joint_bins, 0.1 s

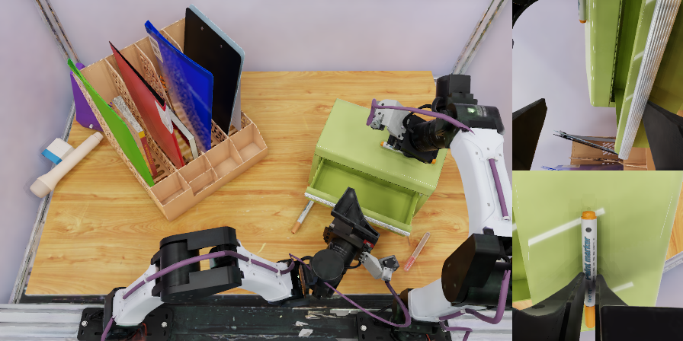R joints -5 85 83 -63 -19 -72, 342 -314 209, 43 28 -86, 87 -37 31, 12. L joints -82 126 67 62 -48 92, 226 -182 171, 83 -55 3, 2 -4 -100, 91. Camera -167 7 972, 51 1 -86, 2 -100 -1

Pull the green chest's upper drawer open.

128 128 131 125 128 128 0 128 129 128 129 128 128 254
